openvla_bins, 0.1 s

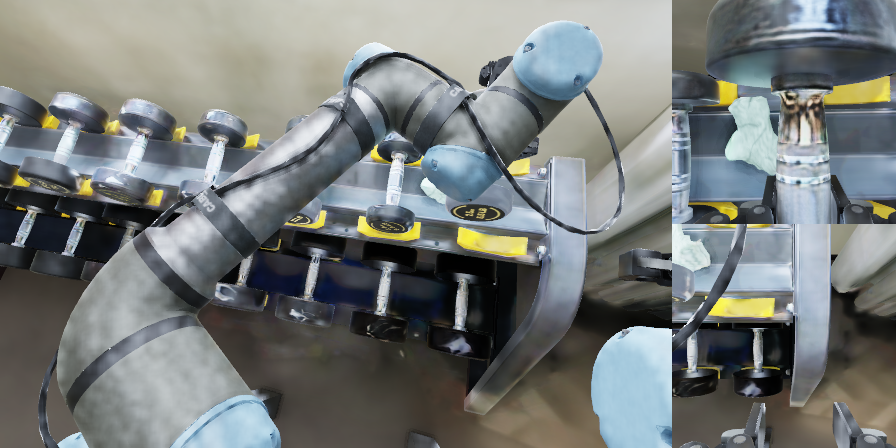R 383 62 420, 17 17 97, 97 13 -20, 48. L 269 -123 640, 18 11 98, 97 14 -19, 33. Camera 786, -13 -36 -92

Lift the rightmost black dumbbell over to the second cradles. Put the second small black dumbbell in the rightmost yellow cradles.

127 128 128 128 128 128 137 141 134 138 128 128 128 0
